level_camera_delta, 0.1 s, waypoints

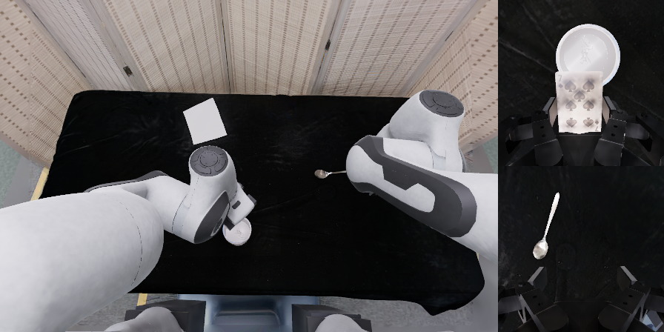R 303 686 270, -2 100 -1, 48 0 -88, 85. L -74 764 201, 1 100 -2, -70 -1 -72, 54. Camera 861, -1 91 41, 100 1 0

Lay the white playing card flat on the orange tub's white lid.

R500500500500500500501 L523501461502499501499
